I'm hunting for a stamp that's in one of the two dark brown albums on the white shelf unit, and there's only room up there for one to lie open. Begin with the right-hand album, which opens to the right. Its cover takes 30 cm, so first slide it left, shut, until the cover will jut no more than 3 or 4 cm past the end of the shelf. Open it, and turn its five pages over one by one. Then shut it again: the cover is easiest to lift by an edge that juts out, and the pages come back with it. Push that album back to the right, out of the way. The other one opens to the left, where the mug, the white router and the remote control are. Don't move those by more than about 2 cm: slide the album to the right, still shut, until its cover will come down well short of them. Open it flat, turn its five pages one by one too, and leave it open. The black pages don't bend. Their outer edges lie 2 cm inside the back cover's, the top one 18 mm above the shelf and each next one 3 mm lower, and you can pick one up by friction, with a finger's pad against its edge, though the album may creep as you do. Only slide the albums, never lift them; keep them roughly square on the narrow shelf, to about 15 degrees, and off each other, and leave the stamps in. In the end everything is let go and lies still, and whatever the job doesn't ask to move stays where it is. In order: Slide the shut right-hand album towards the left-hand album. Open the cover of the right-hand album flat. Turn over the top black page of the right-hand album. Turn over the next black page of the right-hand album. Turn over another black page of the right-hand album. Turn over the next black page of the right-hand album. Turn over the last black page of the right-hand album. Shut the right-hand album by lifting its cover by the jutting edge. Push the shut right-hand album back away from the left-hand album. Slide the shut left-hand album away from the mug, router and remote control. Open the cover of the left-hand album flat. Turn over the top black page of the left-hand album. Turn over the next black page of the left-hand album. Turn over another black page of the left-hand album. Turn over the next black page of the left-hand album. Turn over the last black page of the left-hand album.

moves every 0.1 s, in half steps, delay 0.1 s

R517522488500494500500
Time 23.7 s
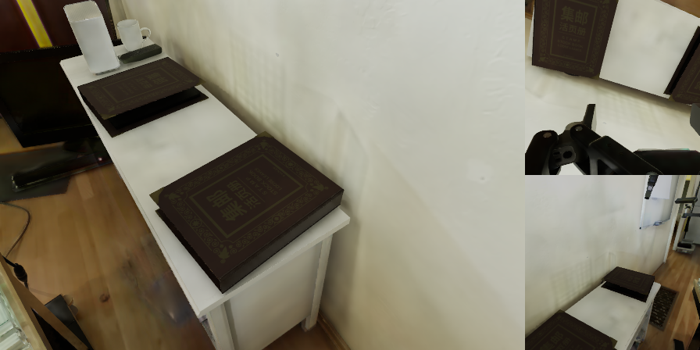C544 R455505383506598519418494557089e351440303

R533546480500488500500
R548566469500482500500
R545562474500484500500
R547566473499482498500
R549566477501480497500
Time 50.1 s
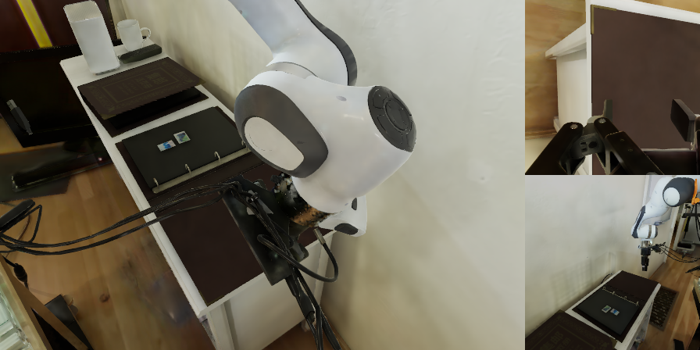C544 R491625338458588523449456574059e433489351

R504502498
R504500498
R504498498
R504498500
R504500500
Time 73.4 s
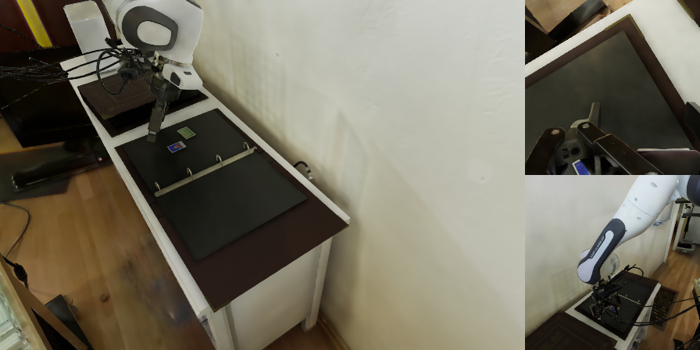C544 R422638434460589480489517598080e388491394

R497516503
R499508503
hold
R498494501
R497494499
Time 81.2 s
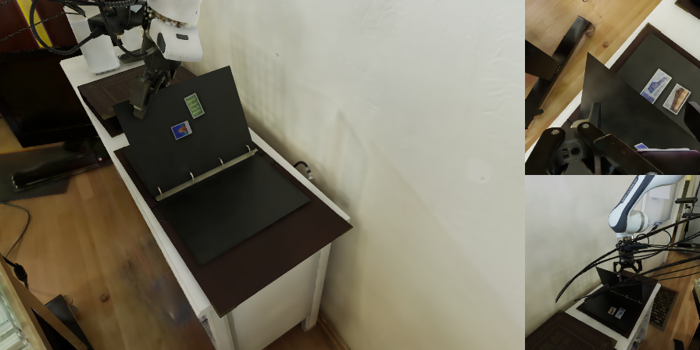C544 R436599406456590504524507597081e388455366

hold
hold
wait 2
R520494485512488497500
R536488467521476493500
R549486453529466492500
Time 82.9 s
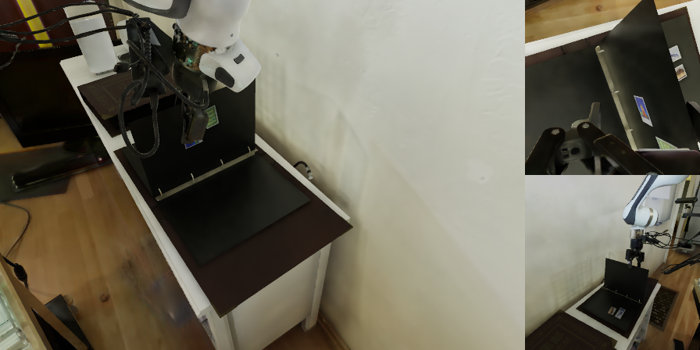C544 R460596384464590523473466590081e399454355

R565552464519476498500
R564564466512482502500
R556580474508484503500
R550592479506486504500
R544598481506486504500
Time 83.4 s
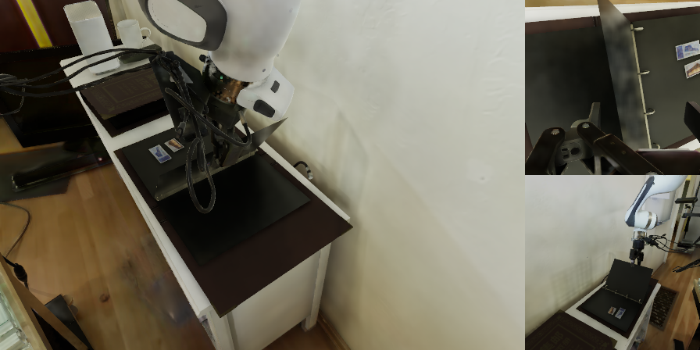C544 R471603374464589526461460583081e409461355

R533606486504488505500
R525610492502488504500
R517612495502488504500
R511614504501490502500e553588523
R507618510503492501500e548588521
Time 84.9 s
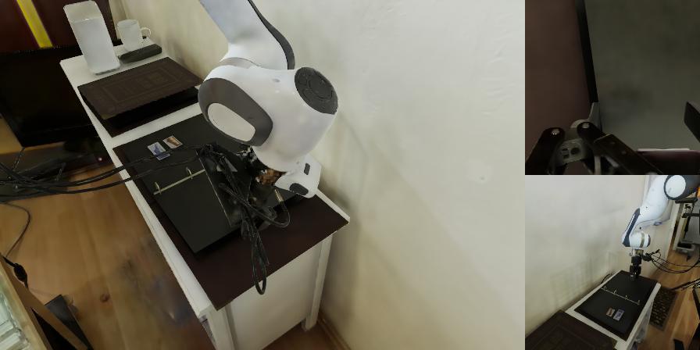C544 R482635364462590522456461581081e428485358

R500446489502494504500
R485414511502494504500
R478424516502494504500
R473446514502496504500
R470474506500496504500
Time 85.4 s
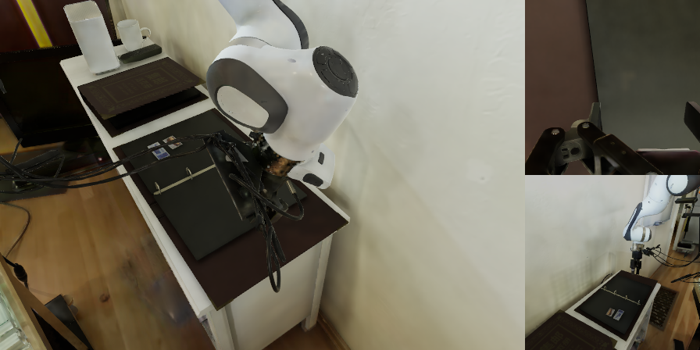C544 R486625362463590523455460580081e427482356

R468494496499496507500
R471502493499496507500
R473502494498498505500
R483502496
R491500499
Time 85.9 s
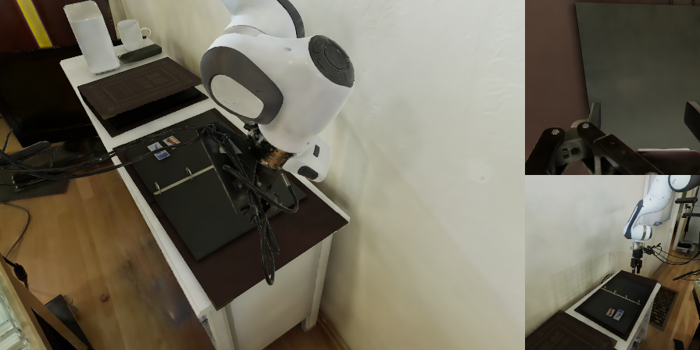C544 R483623362461589523455460580081e425479356

R496500502
hold
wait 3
R503502503
R502502504
R502502504
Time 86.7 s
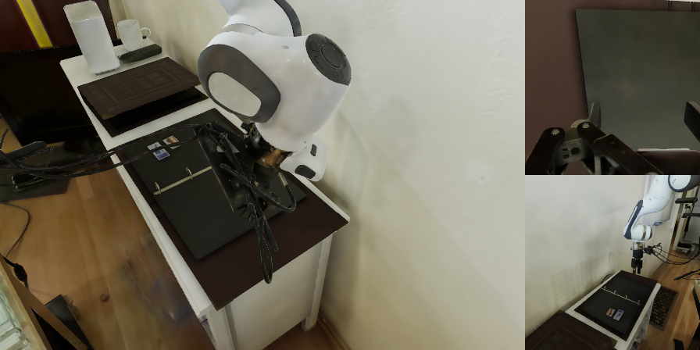C544 R482623362460589522454460580080e424479357

hold
hold
R477504518492504501500
R452504536483510501500
R431504551475514502500
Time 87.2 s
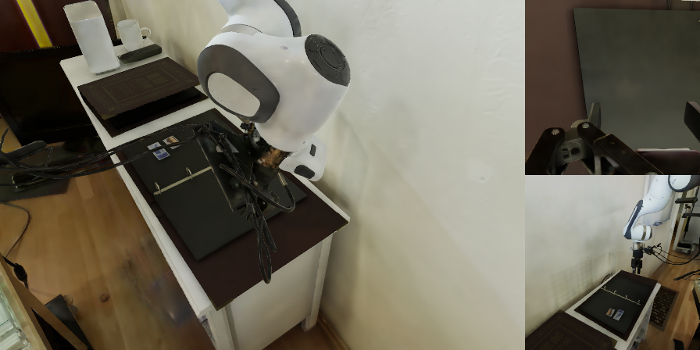C544 R481623363460589522455460580080e424479358

R445500543478512499500
R444496548476512495500
R446492547475514493500
R441492549473518494500
R455490537478514494500
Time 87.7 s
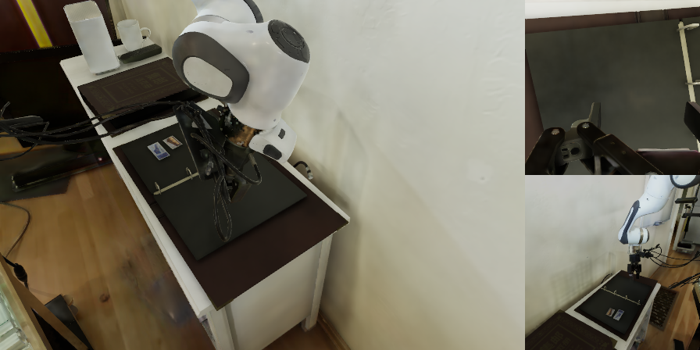C544 R469625373459590513461469587080e417477366

R454490539481512495500
R454490544481512495500
R449492553478512494500
R463492540482510494500
R461492545482508493500e461480515
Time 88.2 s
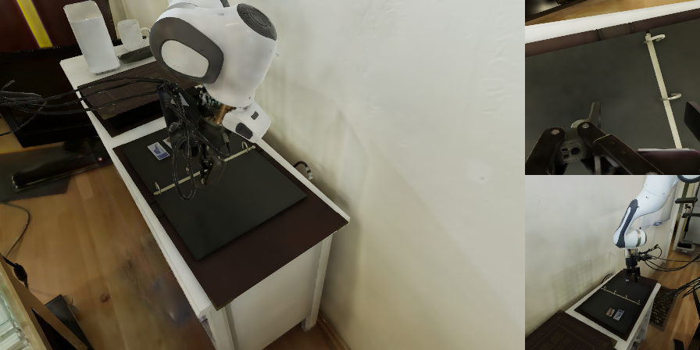C544 R459625384458591506467478592080e409475372

R458492549480510493500
R452492555480510493500
R464490544482508494500
R461492547482506493500
R459492552480508493500
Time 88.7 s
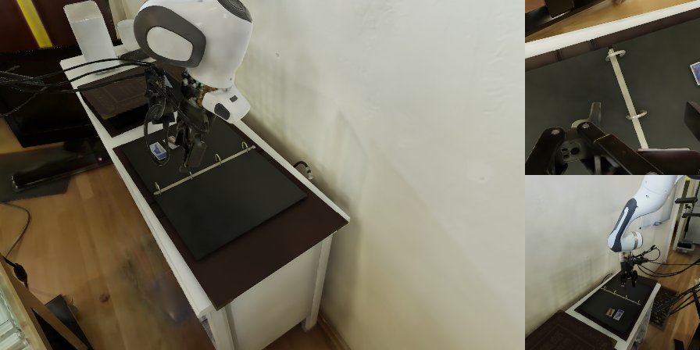C544 R450625394458591500472487595080e402474377

R454494561480508493500
R467494549484506494500
R466494554482506494500
R466494558481508495500
R462496569479510496500
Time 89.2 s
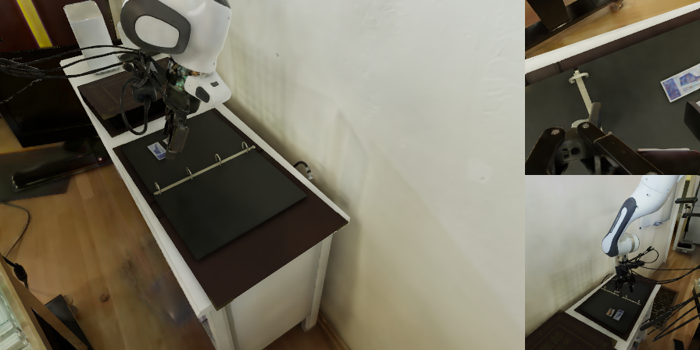C544 R440624405459591494476495597080e395474381

R471496554483508496500
R468500557481506497500
R465504556477508497500
R462506564475508498500
R457512573475508498500
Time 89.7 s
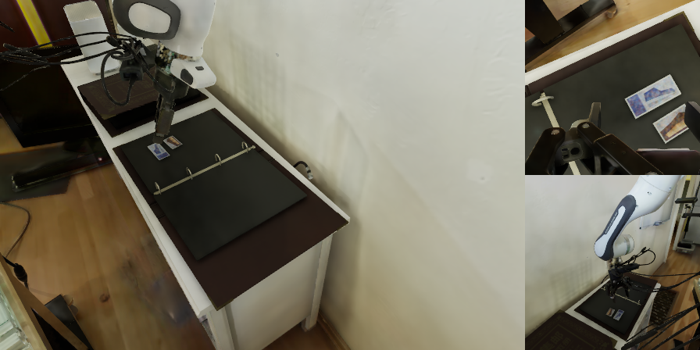C544 R432623416458590489482503598080e390475385

R454516576477508497500
R458520570477506497500
R464536563481504497500
R472550556485502496500e502554530
R478556546489500496500e507556527
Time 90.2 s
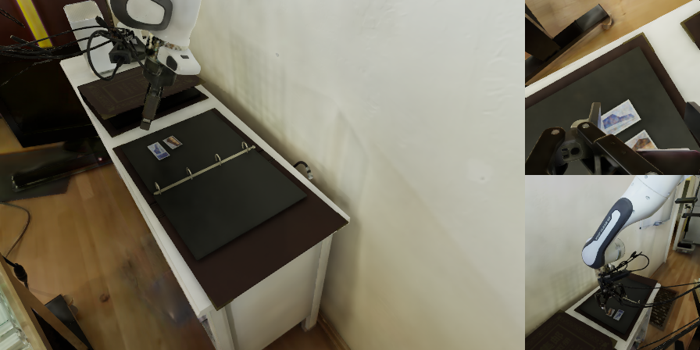C544 R421625430457589483486512598080e385480390

R484554539492500497500
R499540529494500496500
R511538519496502495500
R514538512496502495500
R515538509
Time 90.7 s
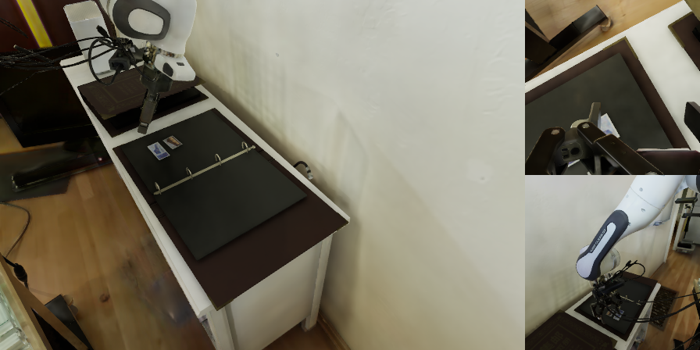C544 R417632435457588480485515598080e384487393

R512536508
R511534511
R511532511
R512532512
R512532512
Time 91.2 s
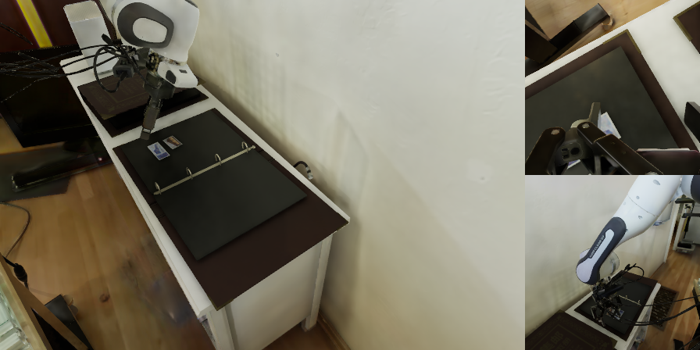C544 R417637434457588479485516598080e386490394

R510528513
R510522513
R508516514
R508514514
R508512514
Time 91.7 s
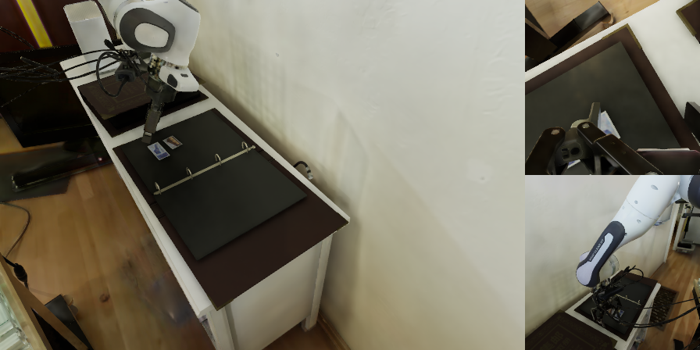C544 R418639435457588479485516598080e386492395

R507510510
R506508504
R504504500
R503502497
R503500497
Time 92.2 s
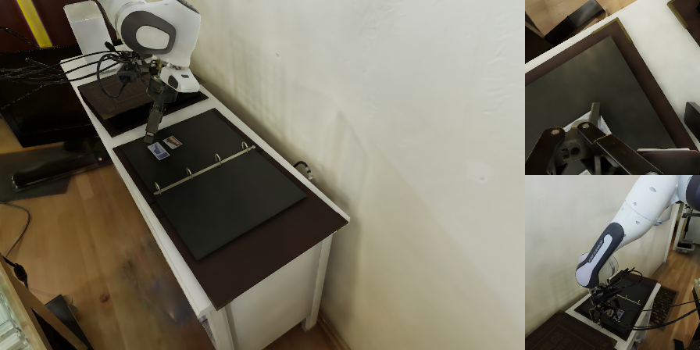C544 R419641436458589480487516598080e387493395

hold
hold
hold
hold
R503504492
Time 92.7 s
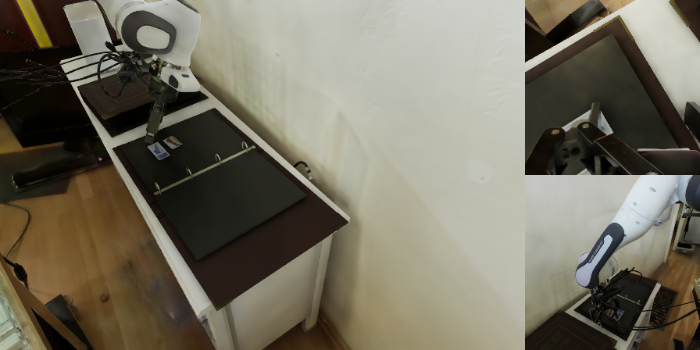C544 R419641436459589480487516598080e387493395

R507508486498502501500
R510508483
R512506477497504499500
R512502477
R513500475497504499500
R514500472
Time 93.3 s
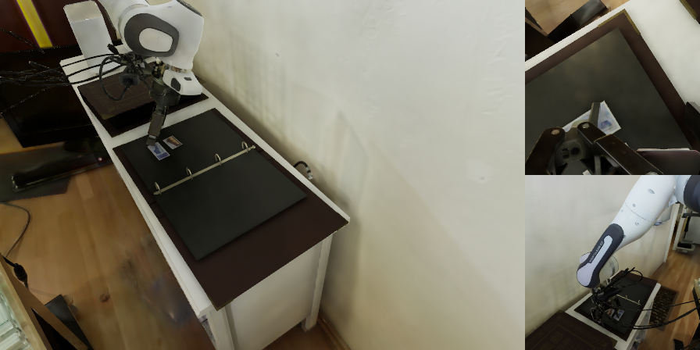C544 R420642434458589480488517598081e388494395

R514500468
R513500468497502499500
R510500472
R505498472497502499500
R503496471
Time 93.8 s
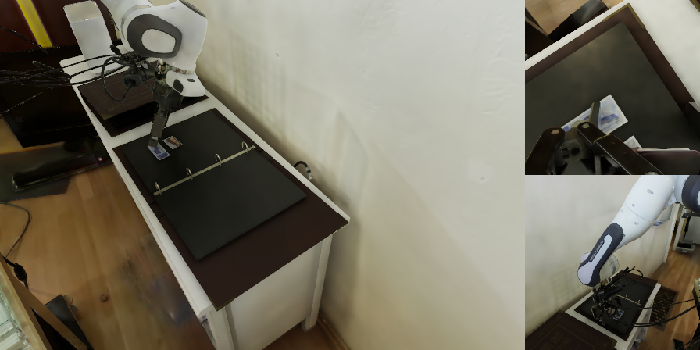C544 R422642433458588480490517598081e389494394

R502494469
R499490468
R498486466
R498482464496502500500
R498478466
R499472468497504499500
R500466470
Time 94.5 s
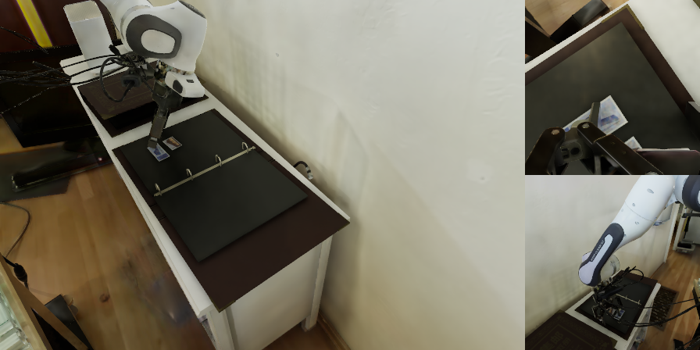C544 R422641432458588480490518598081e389493394

R500462470
R500458470
R500456470499504498500
R499452468
R498450466
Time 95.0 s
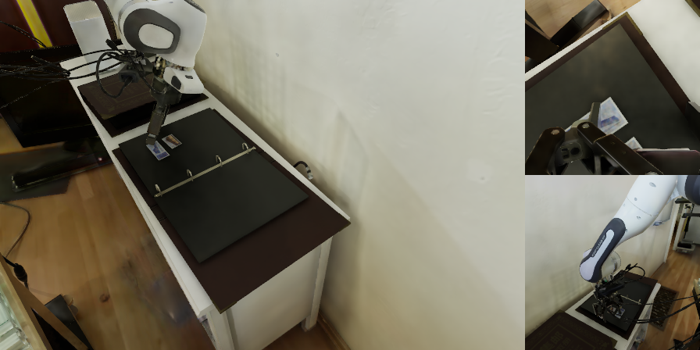C544 R422638431457588481492517598081e389490393

R498448466499504498500
R499446463
R501442461499506498500
R500438459499506498500
R502434458501508497500
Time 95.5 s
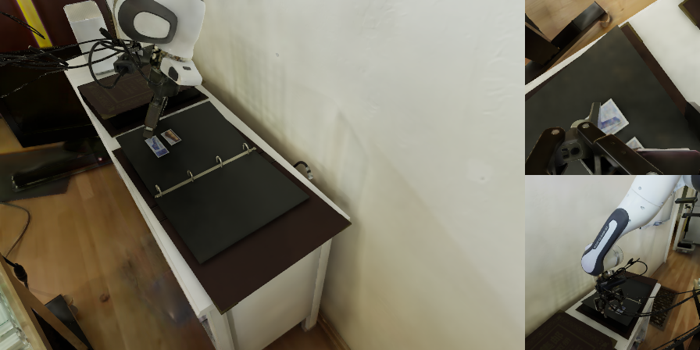C544 R423631430457589483494516599081e388484390

R501430456502508499500
R504426453502510499500
R505424450502512499500
R507422445504514498500
R508422442504514500500
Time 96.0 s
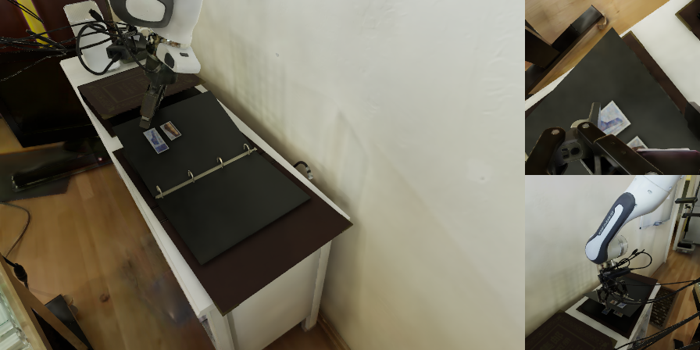C544 R425621427457590487499514599081e387475385

R510420437504516500500
R513422434504518500500
R517424428504520500500
R520426424507522501500
R518440425505522502500e501440432
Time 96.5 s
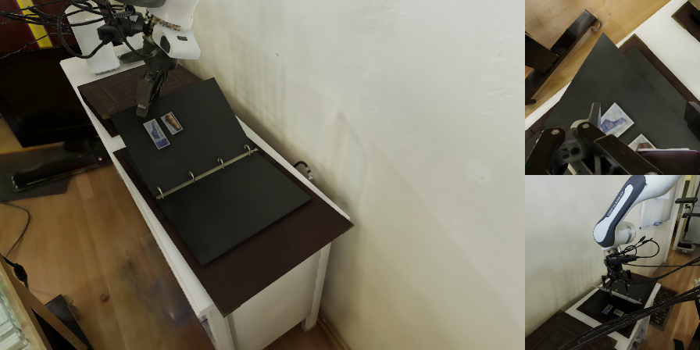C544 R429608420457590495508510599081e387464377

R514456431503518503500
R509470440501516502500
R505482446501512502500
R498492455498508501500
R497496458498506501500
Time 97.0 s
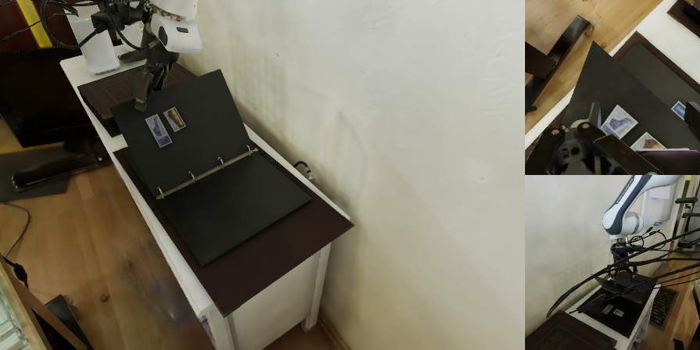C544 R434600413457590502518506598081e388457369

R500498459498506501500
R503496462498506501500
R505492465500508500500
R505488472502508499500
R501488478502506499500
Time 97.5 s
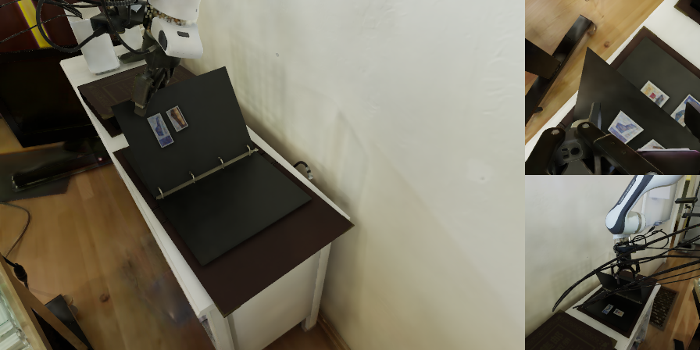C544 R435600409456590502521508598081e388457368

R496488486
R492488491
R491488493
R491488493
R491488493
R491488493
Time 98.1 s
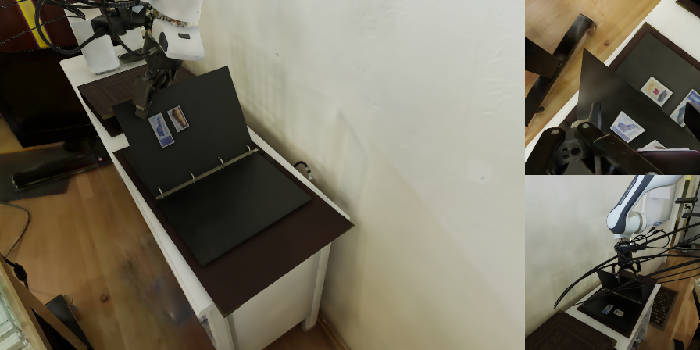C544 R436600407457590503522508597081e388456367

R494490496
R496492500
R496496502
hold
hold
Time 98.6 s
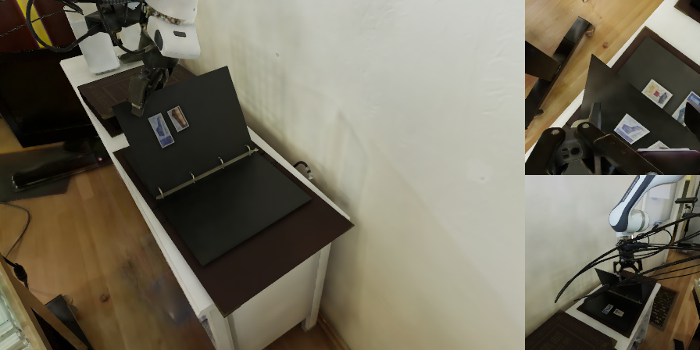C544 R435598406457590504523507597081e388454365

R503504501
R504504500
R504504500
R504504500
R504504500
R503504501
R503504501
R503504501
R503504501
R503504501
R503502501
hold
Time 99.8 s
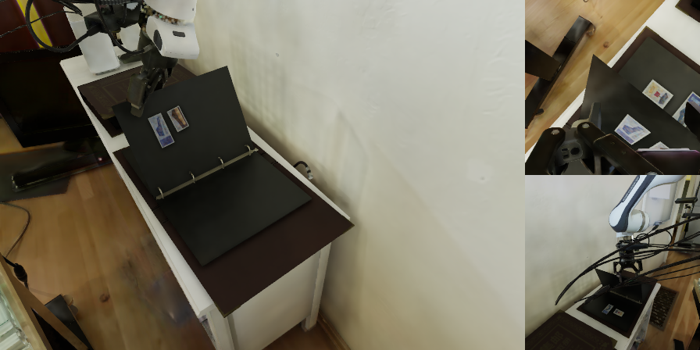C544 R435598406457590504523507597081e387454365

hold
hold
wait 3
R519494483510488498500
R539490464522478495500
R556488448529468492500
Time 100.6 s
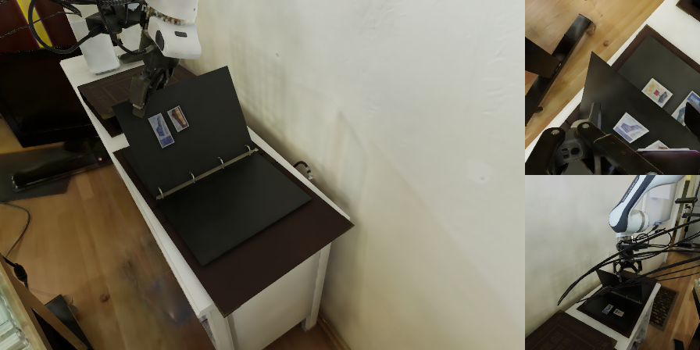C544 R436598406457590504520505598081e388455365

R563486438534464492500
R560484437537464491500
R555484441537462491500
R552484449539462490500
R550488455540462492500
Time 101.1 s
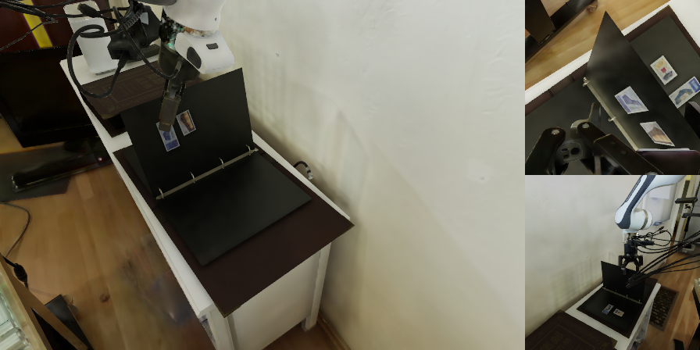C544 R450598394461591511497487599081e394454361

R550492459542462491500
R553496462542462491500
R559502464540462492500
R561506465540462492500
R561524465531468496500
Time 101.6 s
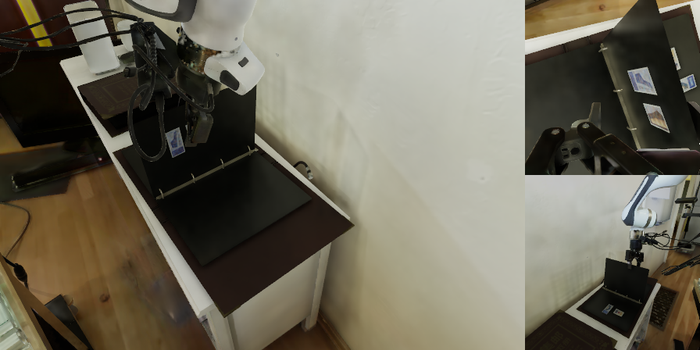C544 R461597383463590522471467590080e400455357

R562538467522476499500
R561548470513482501500
R553564477510486502500
R546576480508488503500
R539582483506488504500
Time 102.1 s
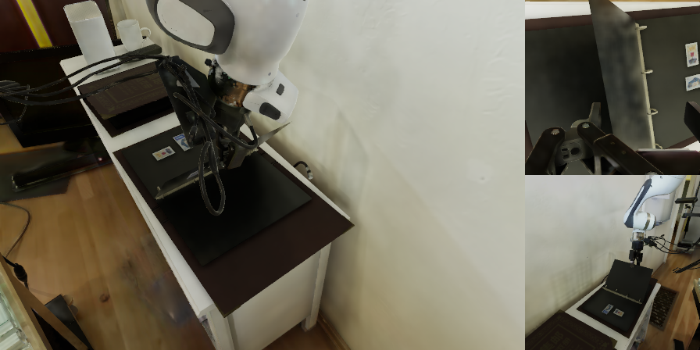C544 R473604374463590525459460582081e410463357

R528590490504490505500
R522594495502490506500
R517596499502492504500e555574507
R508598509503494503500e548572506
R504600515
